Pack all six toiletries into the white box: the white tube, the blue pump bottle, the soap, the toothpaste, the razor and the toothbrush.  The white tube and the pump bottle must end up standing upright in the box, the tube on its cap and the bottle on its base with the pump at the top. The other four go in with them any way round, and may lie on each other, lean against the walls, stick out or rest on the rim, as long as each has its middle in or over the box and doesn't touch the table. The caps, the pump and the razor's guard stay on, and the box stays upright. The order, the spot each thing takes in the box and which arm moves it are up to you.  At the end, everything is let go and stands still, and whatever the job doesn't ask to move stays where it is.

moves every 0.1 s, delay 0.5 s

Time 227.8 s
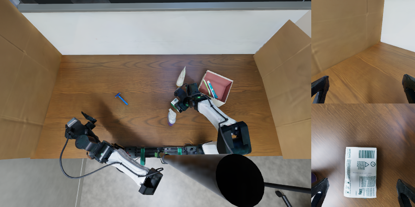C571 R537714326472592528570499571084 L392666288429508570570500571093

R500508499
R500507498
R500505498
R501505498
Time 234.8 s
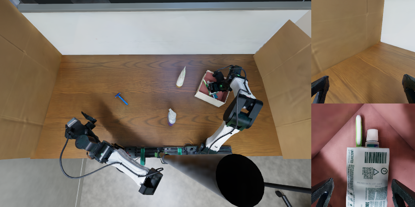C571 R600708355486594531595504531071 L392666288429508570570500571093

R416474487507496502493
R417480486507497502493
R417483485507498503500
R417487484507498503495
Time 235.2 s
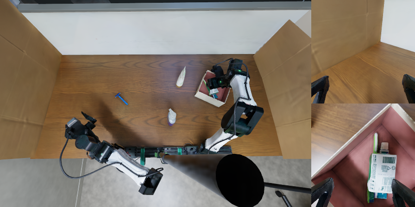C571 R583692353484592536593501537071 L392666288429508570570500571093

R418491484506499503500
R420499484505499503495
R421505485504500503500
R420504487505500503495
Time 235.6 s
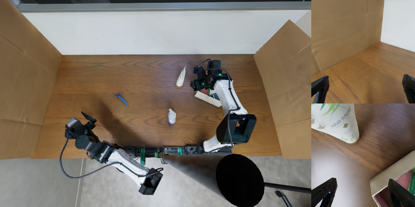C571 R554688349478589539588500548062 L392666288429508570570500571093

R419505490505499503500
R418508491505499504495
R417505494506499505500
R415500496507499506495
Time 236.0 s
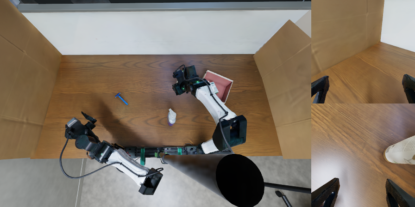C571 R524690344471586542583500556056 L392666288429508570570500571093

R414499495508499506500
R415502493507499506494
R416505492506498505500
R418504491506498505495
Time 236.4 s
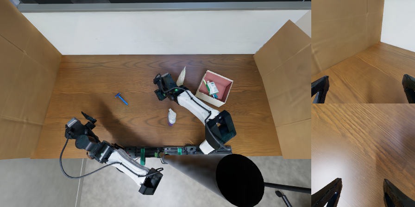C571 R496697339465584542577501564050 L392666288429508570570500571093

R418502491506498505500
R432497493506499505500
R447493495505500505500
R470488500504502504500
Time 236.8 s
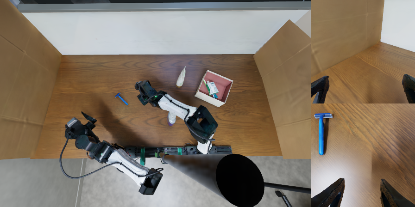C571 R468703334458581542571501570043 L392666288429508570570500571093

R484485504504503503500
R491484504503503503500
R491485503503503503500
R491486502503503503500
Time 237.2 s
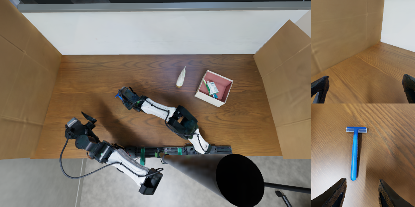C571 R446709330454579541567500575040 L392666288429508570570500571093

R492486502503503502500
R493488501502502502500
R495492499
R498497499
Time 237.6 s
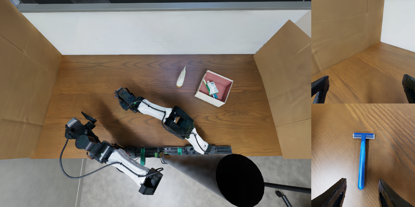C571 R444709330454578542567500574040 L392666288429508570570500571093

hold
hold
hold
R497505502
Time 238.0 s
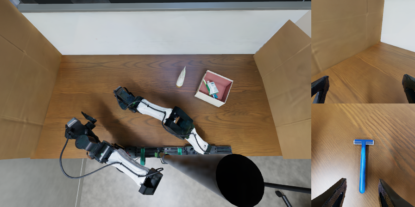C571 R442706331453576545568499573040 L392666288429508570570500571093

R495510505
R489526511500501500500
R485538516
R486540517
R490534515
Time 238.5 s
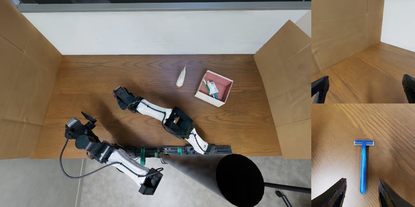C571 R442706331453576545569499573040 L392666288429508570570500571093

R493519514
R494508513
R495504512
R497505511
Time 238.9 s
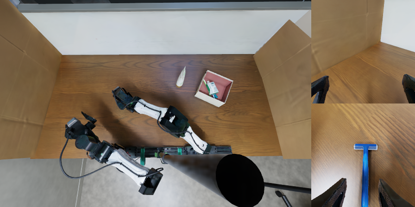C571 R437716334454577545569499572040 L392666288429508570570500571093

R499506508
R502505507
R502502506
R502501507
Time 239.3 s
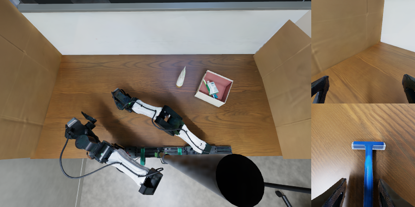C571 R434722336454576545569499572040 L392666288429508570570500571093

R502501507
R502501507
R503502506500501500460
R503502505500500500460
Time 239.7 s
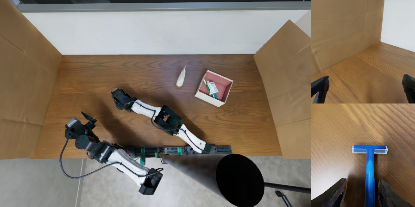C571 R434723336454576545569499572040 L392666288429508570570500571093

R502502502500500500486
R501503500500499499491
R500503498499499499491
R500503498499499499491
R496476502502500503491
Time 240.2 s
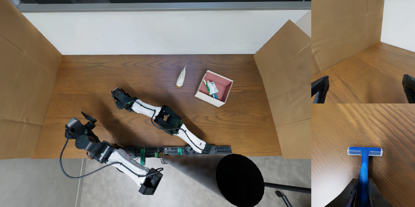C571 R434722338454576546570499572009 L392666288429508570570500571093

R491449505504500506491
R505436501503500504491
R517424497502500504491
R542418492503502504491
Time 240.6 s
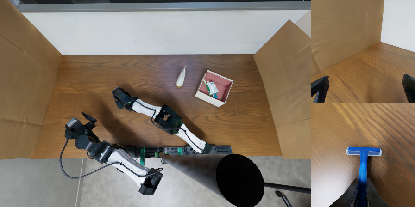C571 R434722338453575546570500572009 L392666288429508570570500571093

R561417489503504505491
R576430488503506504491
R581444487503507503491
R585459487502507502491
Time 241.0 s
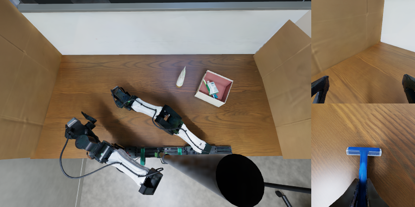C571 R436716338455577545570499571009 L392666288429508570570500571093

R586466487502506502491
R588470489502506502491
R588472490502506502491
R587476492502505502491
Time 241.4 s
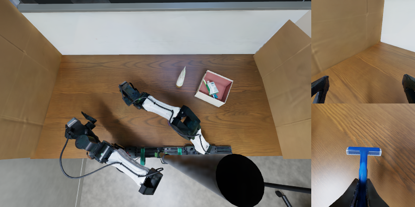C571 R458695335456575550574499567009 L392666288429508570570500571093

R587481493502504501491
R587487494501504500491
R586490495501503500491
R583492498501502500491
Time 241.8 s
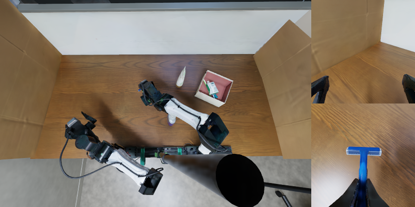C571 R488688334461575554581499559009 L392666288429508570570500571093

R581493500501501500491
R578493506501500500491
R576493511502499499491
R574494515503498500491
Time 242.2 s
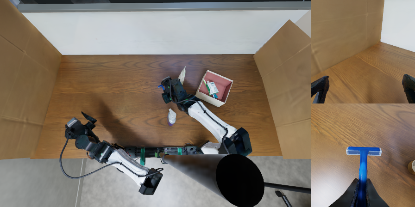C571 R519682336467574559587499549009 L392666288429508570570500571093

R572493520503497500491
R571498522503497500491
R569501524503498500491
R567506524502498500491
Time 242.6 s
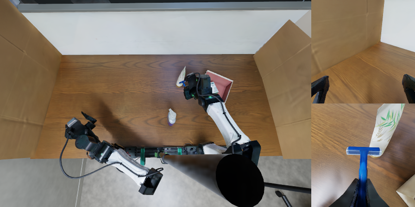C571 R551682341475575561592499539009 L392666288429508570570500571093

R565510524501499501491
R547514518501499501491
R529517512501498501491
R509507507502497501491
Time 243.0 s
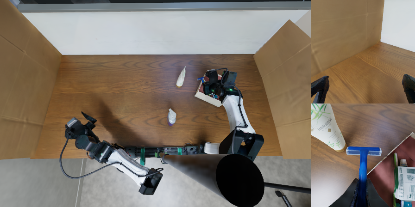C571 R579684349479575562595500532009 L392666288429508570570500571093

R500497506503497500491
R498489504504497500491
R498488504504498500491
R498489503504498500491
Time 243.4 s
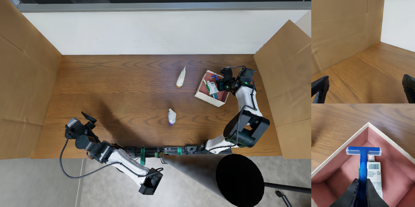C571 R600692355481577560596502528009 L392666288429508570570500571093

R498490502503498501491
R498491502503499500491
R499492501
R499495500
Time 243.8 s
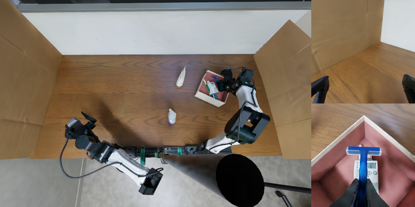C571 R600694356480578560595502530009 L392666288429508570570500571093

R499495499
R499495499
R499495499
R499496499
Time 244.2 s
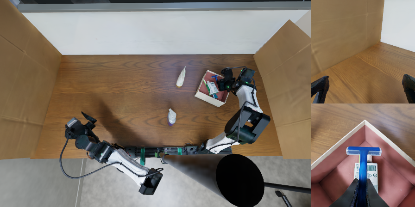C571 R600693357479576561595502531009 L392666288429508570570500571093

R499497499
hold
R499502499
R499503499
R499503499
R499503499
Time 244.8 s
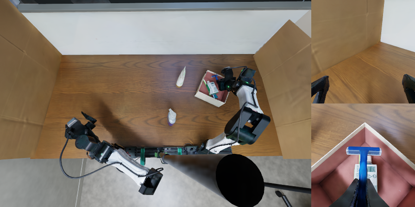C571 R600691357479575562595501531009 L392666288429508570570500571093

R499503499
R499503499
R500503499
R500503499
R500508498
R500513498
R500528497
R500539497
R499543496497500502491
R499544495495500503491
R499539495494500503491
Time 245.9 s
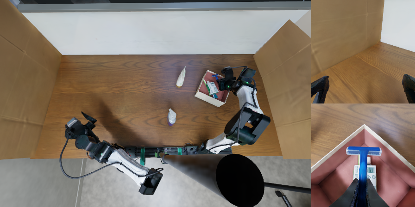C571 R600692357479575563595500531009 L392666288429508570570500571093

R499533495495500503491
R500524496496500502491
R499520496496500502491
R500518497496500502491
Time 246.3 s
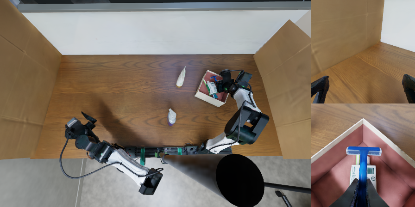C571 R600699357481573565595498531009 L392666288429508570570500571093

R500517497496500502491
R500517497496500502491
R500517497496500502491
R500514497497500502515
